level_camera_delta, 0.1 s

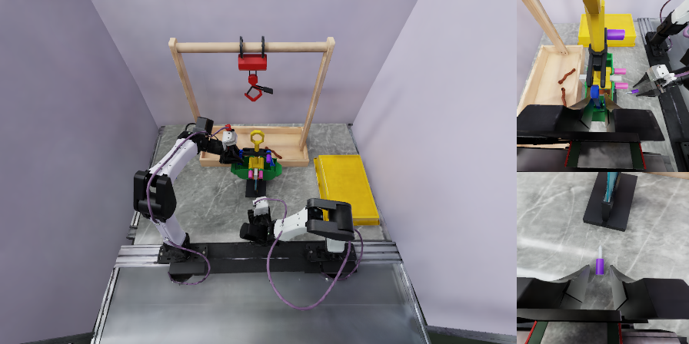R -1 946 348, -18 50 85, 98 1 20, 43. L -71 738 524, 94 34 -3, -3 0 -100, 20. Camera 968, 0 85 53, 100 0 0

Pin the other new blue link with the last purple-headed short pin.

R500500500500500500501 L500502503500501506499
